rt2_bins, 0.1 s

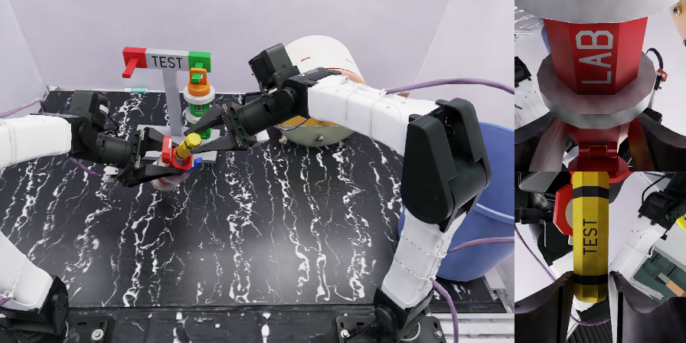R 258 61 247, -8 85 -51, -72 -41 -57, 26. L 289 114 163, 20 -83 -51, 92 -1 38, 46. Camera -254 -10 708, 69 -6 -72, -2 -100 6

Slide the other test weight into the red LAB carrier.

0 128 128 129 128 128 128 255 128 128 128 128 129 129 255
